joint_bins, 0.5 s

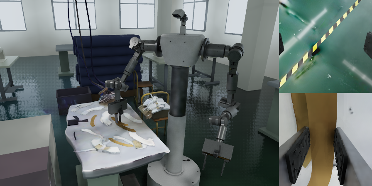R joints 116 -70 -102 -93 25 114 -61, 361 -377 65, 0 0 -100, 96 -26 0, 26. L joints -79 -88 105 -100 15 46 -21, 538 420 26, 71 -1 -70, 0 -100 1, 94. Torso joints 409. Base. Head -50 50. Camera 1618 550 877, -81 -47 -34, -50 87 0

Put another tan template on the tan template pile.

116 119 113 133 121 108 128 0 128 128 128 128 128 128 128 255 128 128 128 128 128 128
